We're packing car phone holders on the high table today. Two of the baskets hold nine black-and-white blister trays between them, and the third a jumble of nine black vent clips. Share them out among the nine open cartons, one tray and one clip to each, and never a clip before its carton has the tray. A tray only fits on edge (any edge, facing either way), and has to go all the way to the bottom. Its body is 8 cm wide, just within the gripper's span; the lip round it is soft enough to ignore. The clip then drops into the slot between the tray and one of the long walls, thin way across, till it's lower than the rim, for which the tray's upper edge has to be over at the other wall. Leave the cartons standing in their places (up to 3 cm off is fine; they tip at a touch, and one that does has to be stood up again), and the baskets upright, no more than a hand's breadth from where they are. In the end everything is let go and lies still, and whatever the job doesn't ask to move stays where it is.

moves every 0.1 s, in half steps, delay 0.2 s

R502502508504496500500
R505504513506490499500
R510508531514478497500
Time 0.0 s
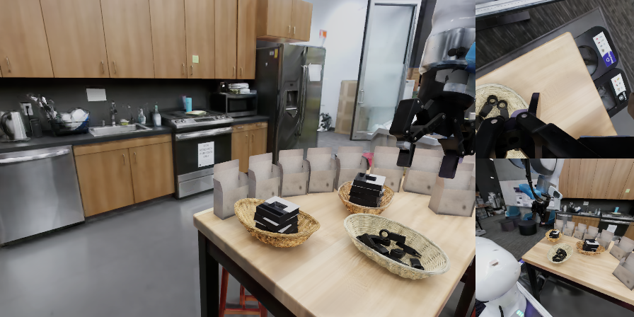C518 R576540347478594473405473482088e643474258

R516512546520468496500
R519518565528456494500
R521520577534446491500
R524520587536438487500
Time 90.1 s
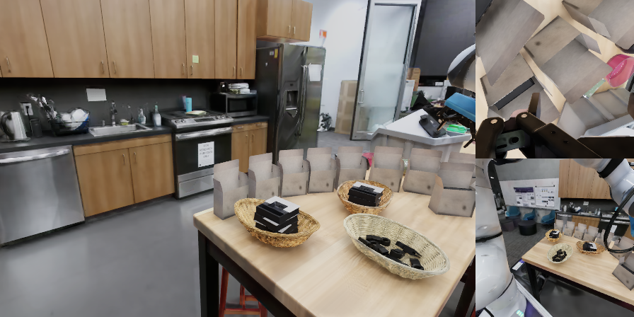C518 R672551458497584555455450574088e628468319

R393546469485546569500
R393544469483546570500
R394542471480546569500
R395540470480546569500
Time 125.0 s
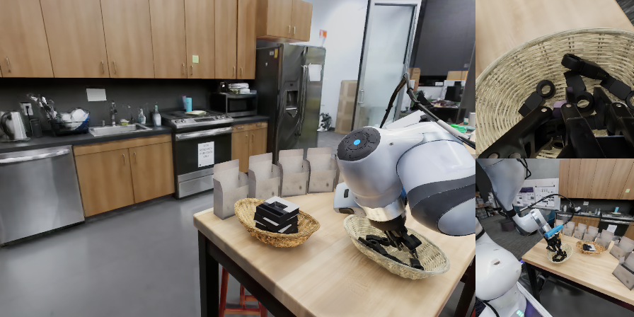C518 R597591381554577533528521406025e622464289

R569392574528544523490
R580394586533552528490
R585404595538558532490
R583416601539560534490
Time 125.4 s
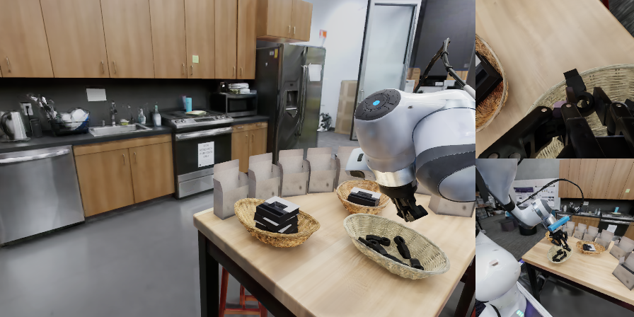C518 R606575390551578535508536407025e627465281

R582434606539562536490
R579448610539562536490
R579462614539562536490
R579476619539562536490
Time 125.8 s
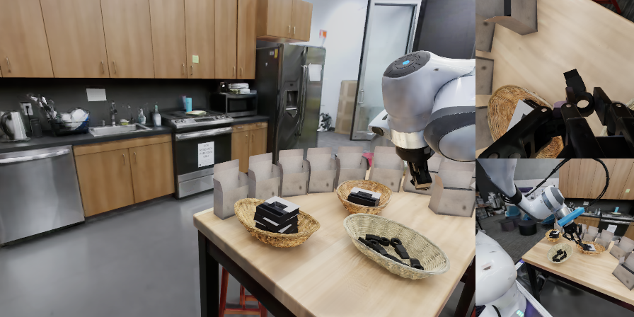C518 R621561406547580537469554422025e628465279

R581484622537562535490
R582488624535562536490
R581490627535562536490
R582490628533564537490
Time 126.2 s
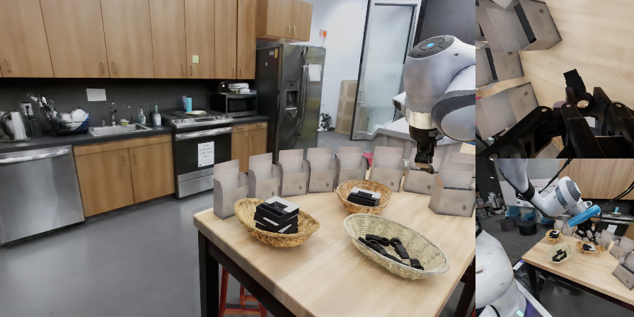C518 R632556418543581539441559444025e627464284

R581492629532564539490
R581492629532564539490
R581500631531564540490
R584508632531564540490
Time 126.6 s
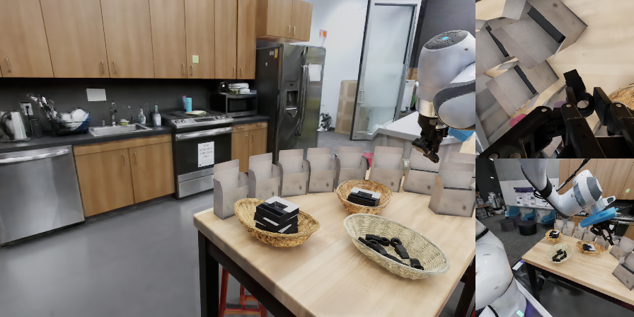C518 R644552434540582542418552477025e626464295

R585522634530564539490
R587536633530564539490
R587552633528562539490
R588562634528562539490
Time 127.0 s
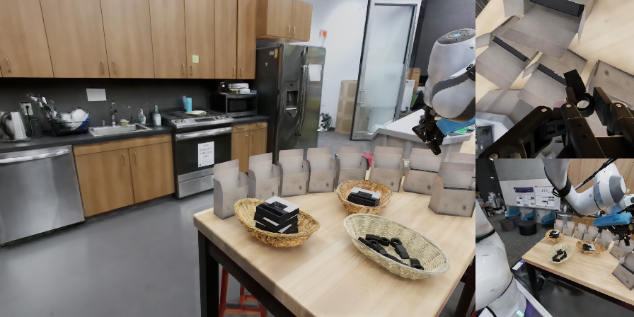C518 R658552451535583544406531517025e626466311

R582568628524558537490
R577572622522554533490
R565574608517542527490
R554576596513534520490
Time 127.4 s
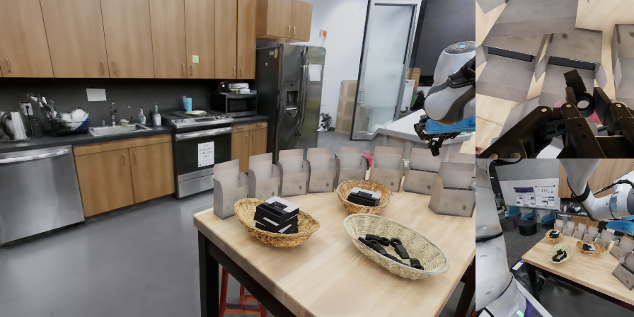C518 R668557464532583545410511543025e626470325

R542574578508522514490
R529574564505514509490
R521568552501508506490
R516562543500506504490
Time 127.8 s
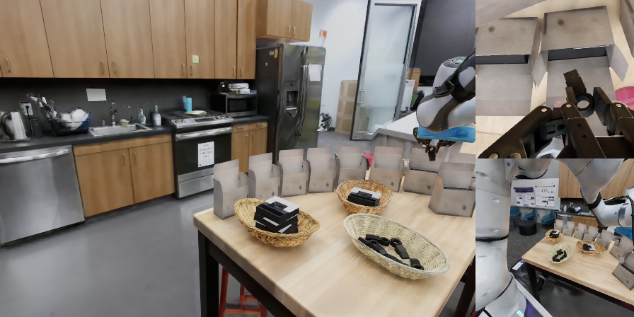C518 R674565473531583546416502554025e627476336

R513552536500504504490
R510546531
R506538524
R506532520
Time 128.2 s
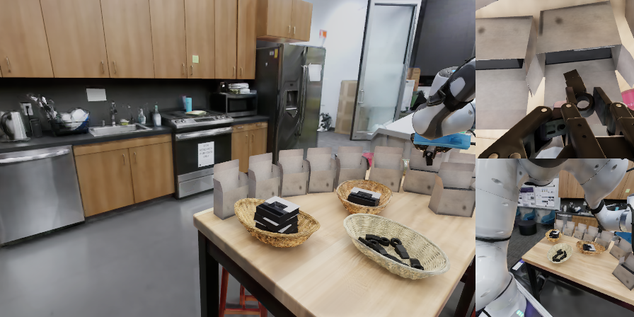C518 R676570477532583546417501555025e628480341

R505528518
R504526516
R504528516
R503528514
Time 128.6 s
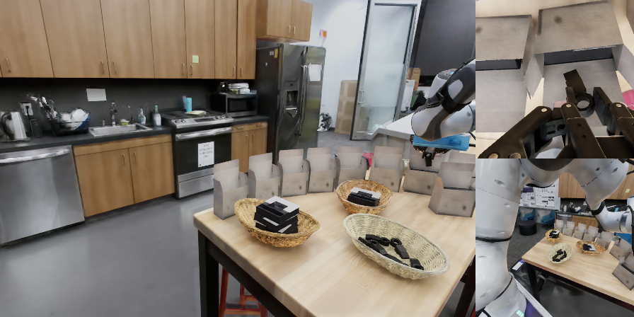C518 R676570477532583546417501555025e628481343

R505526513
R505518509
R504508507
hold
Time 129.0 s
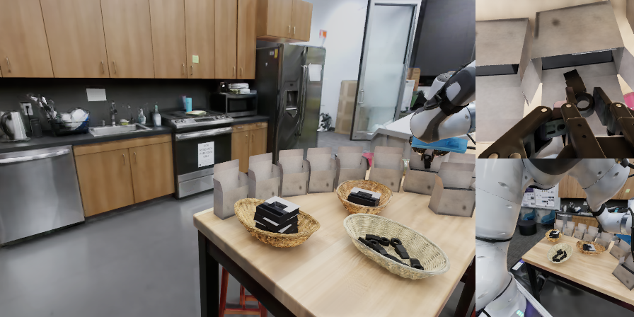C518 R677574479531584545417500556025e629482344

R498496501
R496494497
R497496495
R497498495
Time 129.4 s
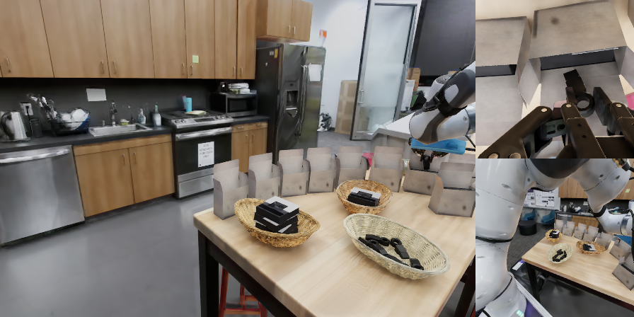C518 R677574480531584545417500556025e629483345

R499498494
R499498494
R499498494
R499498494
R499498494
R499498494
R499500494
R499500494
R499500494
R497500495
R498500496
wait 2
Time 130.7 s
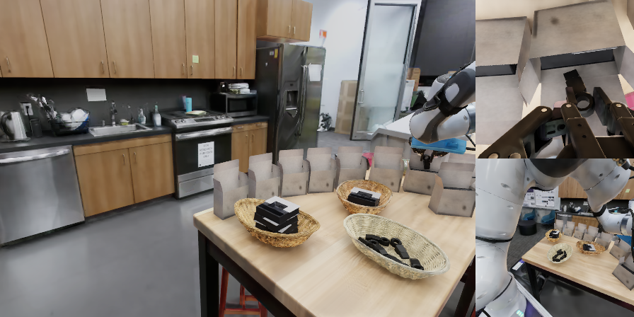C518 R677574479530584545417500556025e629483345

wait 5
R506502506501504497490
R506504511501506497490
R508504516501508497490
R508506519502510499490
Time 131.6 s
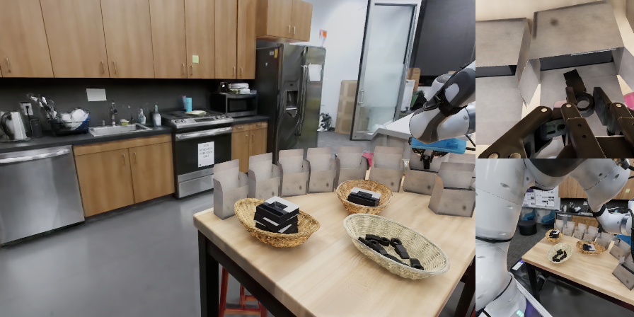C518 R676574479531584545417500556025e628482345

R508508519502508499490
R509508518502508499490
R509508518501506497490
R509506518501506497490
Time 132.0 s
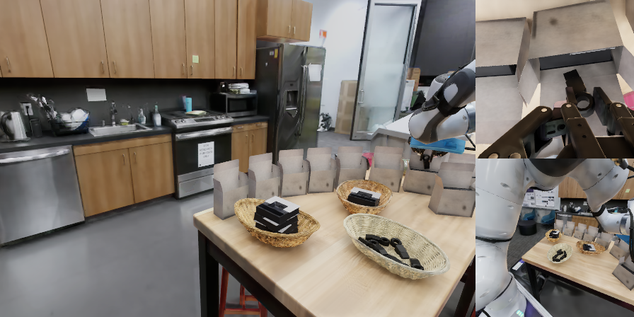C518 R676574479531584545418500557025e628483345

R508506519501506497490
R507506517
R507504512
R506502506
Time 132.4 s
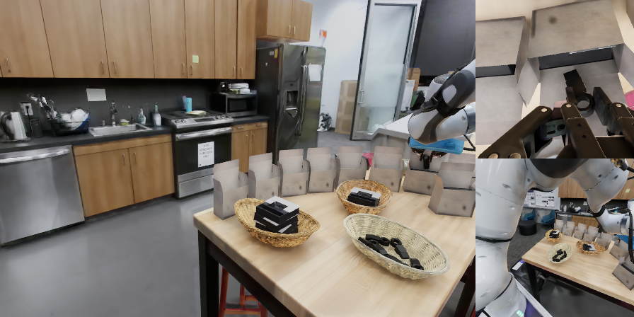C518 R677574481532583545419499559025e628483346

R504500503
hold
hold
R498498496
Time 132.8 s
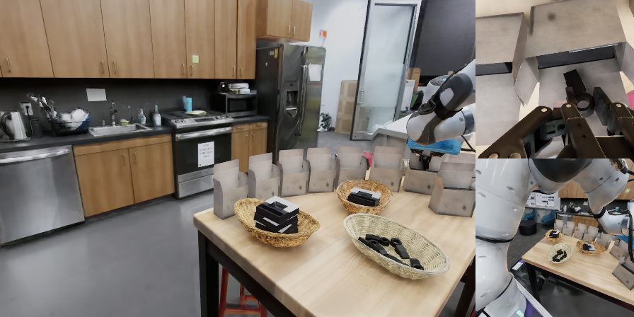C518 R677575482534583545420500560025e628485347

R498500496
R498500496
R498500496
R498500496
R498500496
R498500496
R498500496
R498500496
R498500496
R498500496
R498500496
R498500496
R498500496
R498498496
R498498496
R499504498
R499512498
R500518500
R501524502
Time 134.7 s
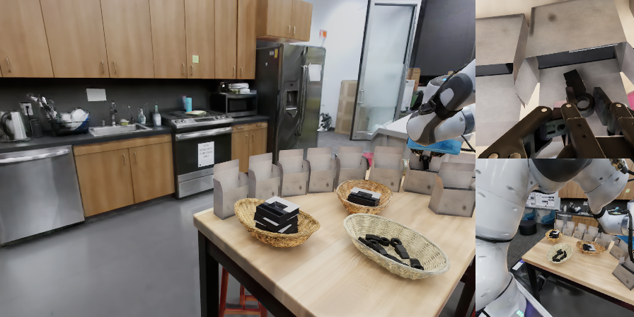C518 R677575481533583544420501560025e628485347

R501524502
R500524504
R501524506
R499524507
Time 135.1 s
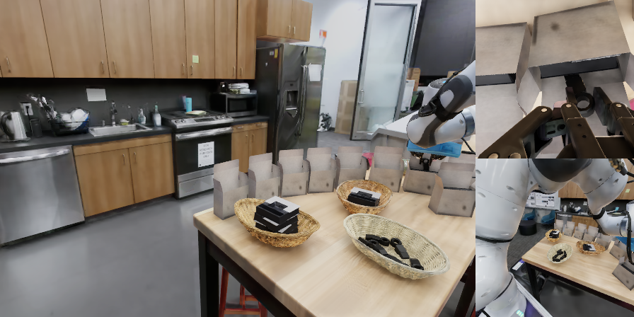C518 R677578479533584543420501560025e627485347

R502524508
R502524508
R503522510
R503520510
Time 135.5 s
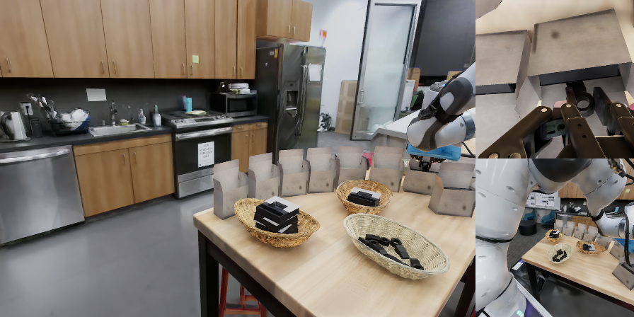C518 R676580479533584543420501560025e627485347

R502520508
R503520510
R503520510
R503520510
R502518508
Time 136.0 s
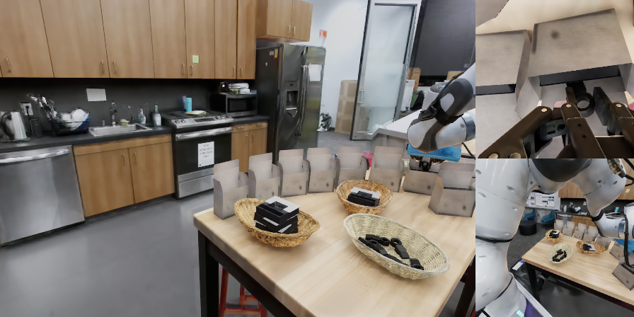C518 R676580479533583544420501560025e627485348

R500516504
R500512504
R502496508
R503490505
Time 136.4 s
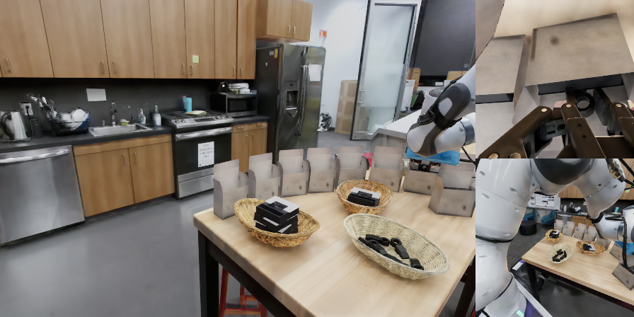C518 R676584479533583544420501560025e627486349

R502490504
R502490504
R502492504
R501492502
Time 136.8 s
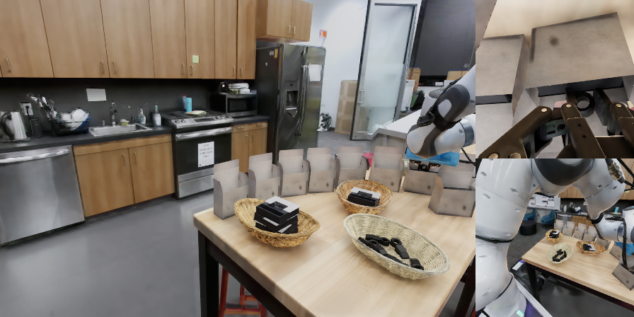C518 R677583480533583545420500559025e627486349

R501494502
R500496500
hold
hold
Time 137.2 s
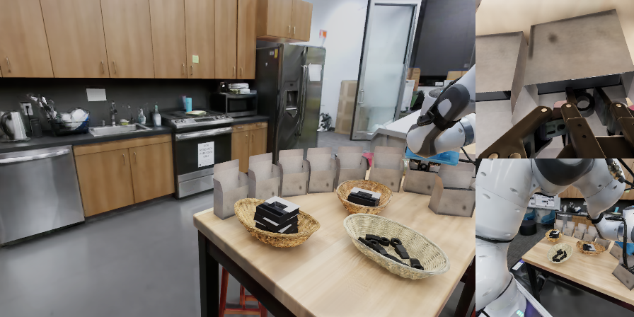C518 R677583480533583545420500559025e627486349

hold
R501500497500500500514
R501500497500500500511
R501500497500500500511
R501500497500500500505
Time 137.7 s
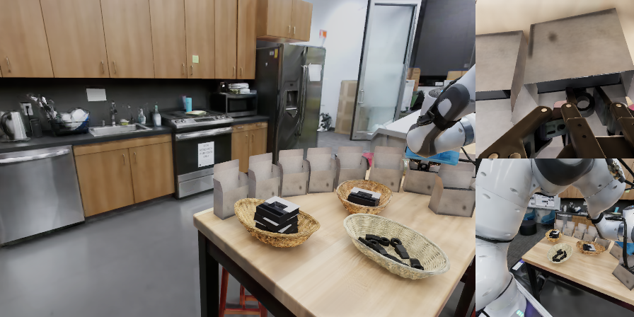C518 R677583480533583545420500559031e627486349

hold
hold
hold
hold
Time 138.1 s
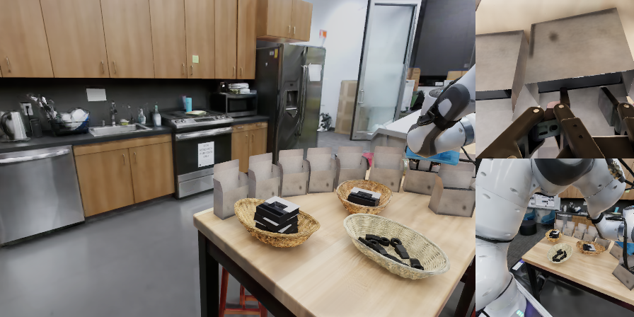C518 R677583480534583545420500560036e627486349

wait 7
R496490493
R494482489
R487462480499502503500
R481446469500502504500
R466428457500510513540
R454416448501516522540
R435412442503526535540
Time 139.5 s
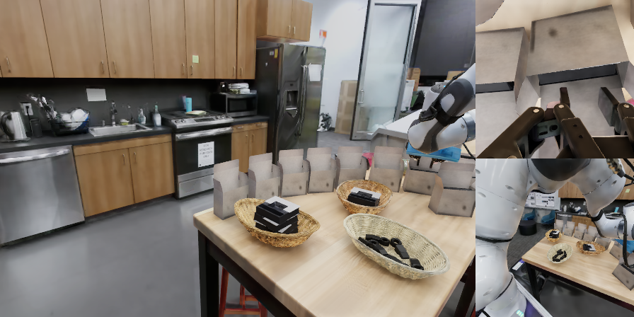C518 R675575477533583545421497561044e627481343

R421414442502532546539
R406432444502540555530
R399450447501544561521
R398478450499548562512
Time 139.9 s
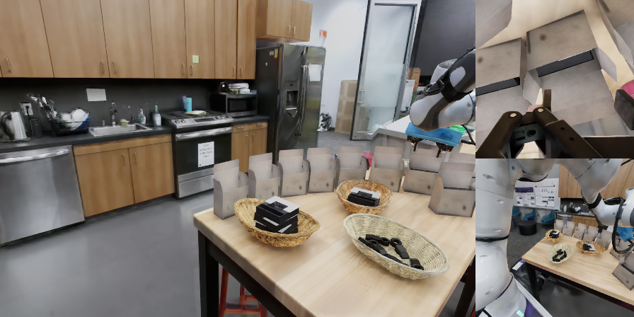C518 R667563471524587543433483572076e626476335

R399498454497550563500
R400522458495552562500
R401538460493552563500
R401546460490554562500
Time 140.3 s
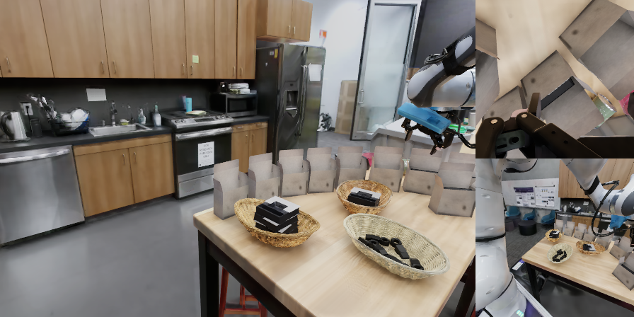C518 R652562463505593537465467587088e625472328

R401550460487554561500
R401548460485554560500
R401544462484554559500
R402540462481554558500
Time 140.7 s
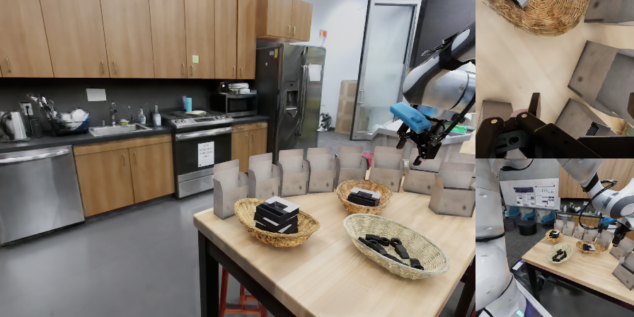C518 R640570458489594533496467594088e624471327

R403538463478554557500
R403538463474554557500
R404536465473554555500
R411538470473550551500
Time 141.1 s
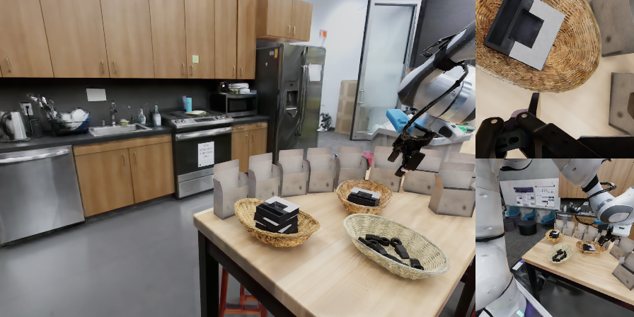C518 R627577451471592527530481594088e623471327

R416542475473546546500
R432542484475538538500
R443540492480532531500
R462534502487522523500
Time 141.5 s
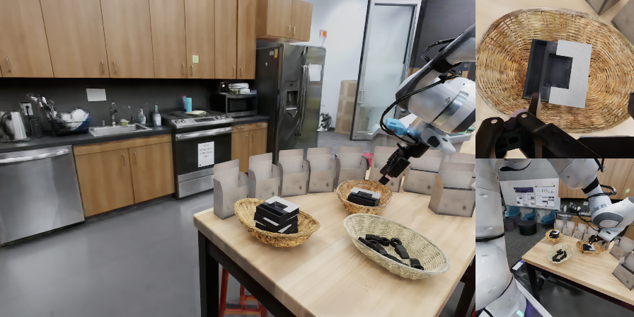C518 R615584445457587522552504585088e623471328

R472528508492514515500
R484516513497510511500
R488506516500506509500
R489500517500506509500
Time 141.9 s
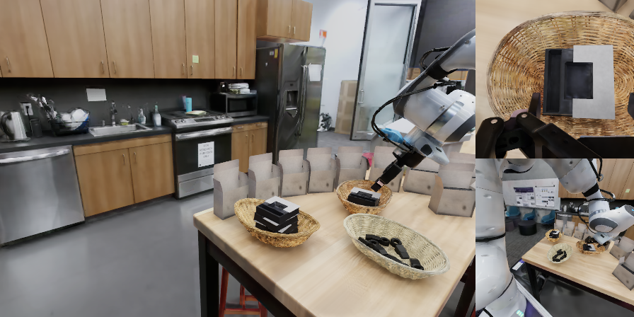C518 R611589443453586521558513580088e622472329

R489498517501504506500
R491498516501504506500
R491498516501504506500
R492500515501504506500
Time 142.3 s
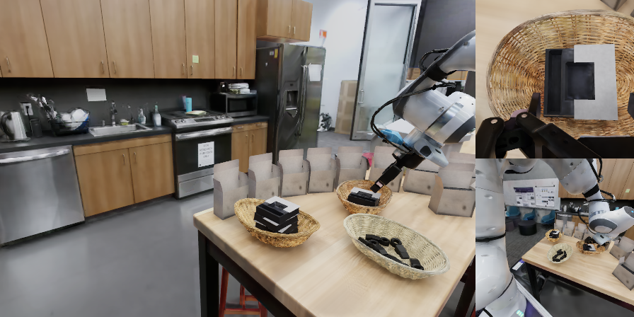C518 R611589443452585521559513580088e622473330

R496500514
R499500512
R502500508
R503500505
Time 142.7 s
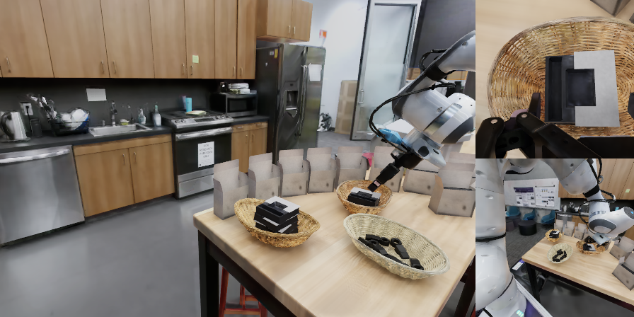C518 R610589444450584522560515579088e622473331

hold
hold
hold
hold
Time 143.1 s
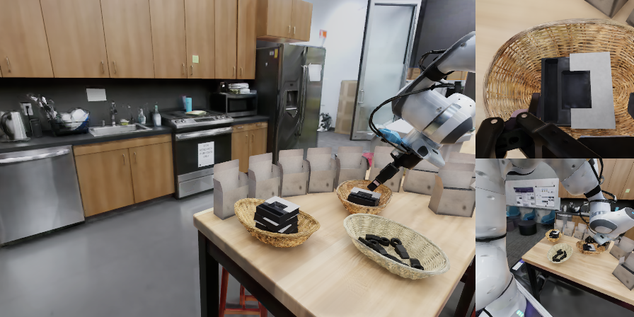C518 R610589445450584522560515578088e622473332

hold
R499512498
R500522500
R500524500
R502526499
R503524501
R503522501
